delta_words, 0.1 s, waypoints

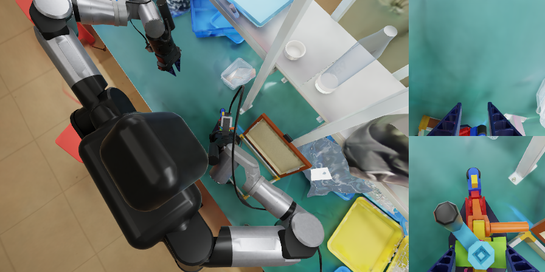R 88 835 217, 5 77 63, 100 -1 -6, 47. L -134 805 495, 14 99 -10, 58 0 82, 28. Camera 1044, 0 97 23, 100 0 0

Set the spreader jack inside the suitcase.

R right 11 down 3 near 18 tipnear 1 cw 2 tipleft 1 close 45 L near 1 tipaway 0 open 1
